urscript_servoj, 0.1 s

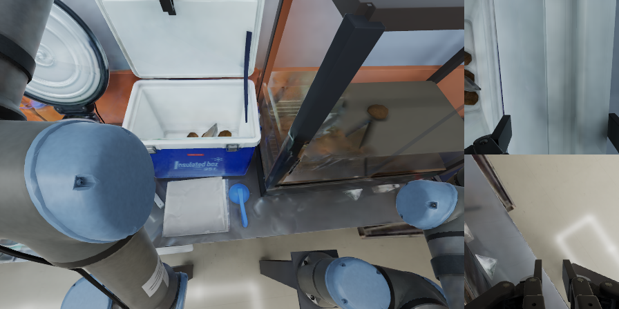R joints -105 -52 -135 -89 71 105, 140 -570 384, -17 -30 -94, -87 50 0, 22. L joints -94 -112 -54 -76 92 -94, 745 131 649, 46 0 -89, 89 0 46, 87. Camera 71 -1 942, 47 -5 -88, -5 -100 3
servoj([-1.8312, -0.9092, -2.3499, -1.5491, 1.2318, 1.8358]) # right
rq_move(191) # right
servoj([-1.6345, -1.9605, -0.9471, -1.3274, 1.6071, -1.6413]) # left
rq_move(0) # left

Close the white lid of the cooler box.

rq_move(190) # right
servoj([-1.6365, -1.8971, -1.0484, -1.2657, 1.6080, -1.6428]) # left
rq_move(1) # left
